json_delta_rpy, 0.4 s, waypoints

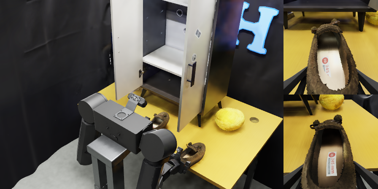R 444 -139 53, 93 -3 -36, -3 -100 -1, 76. L 492 136 96, 93 12 -34, 11 -99 -2, 76. Base. Camera -689 -792 1379, 63 53 -56, 65 -76 0

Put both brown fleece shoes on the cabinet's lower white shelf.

{"right": {"position": {"x": -2.5, "y": 13.8, "z": 4.9}, "rotation": {"roll": -0.2, "pitch": -0.5, "yaw": 3.3}, "grip": 0.37}, "left": {"position": {"x": 0.6, "y": -1.0, "z": 14.2}, "rotation": {"roll": 0.2, "pitch": -0.5, "yaw": -4.0}, "grip": 0.35}, "base": {"forward": -1.0, "left": 0.6, "turn_left": 0.0}}
